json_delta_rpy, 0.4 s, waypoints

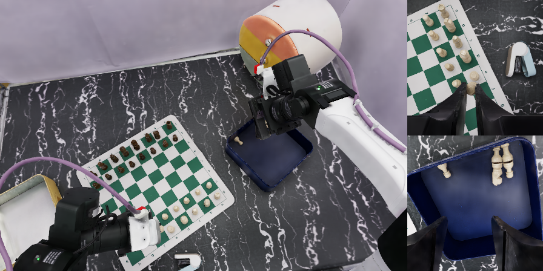R 405 -216 118, 37 16 -92, 23 -97 -8, 54. L 207 97 124, 4 -85 -53, -100 -1 -6, 11. Camera 144 2 754, 39 -7 -92, -18 -98 0

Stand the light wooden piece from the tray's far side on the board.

{"right": {"position": {"x": 37.8, "y": -20.8, "z": -30.3}, "rotation": {"roll": -1.3, "pitch": -9.6, "yaw": -23.5}, "grip": 0.59}, "left": {"position": {"x": -12.4, "y": 12.2, "z": -51.3}, "rotation": {"roll": 3.3, "pitch": 3.3, "yaw": 0.4}, "grip": 0.00}}
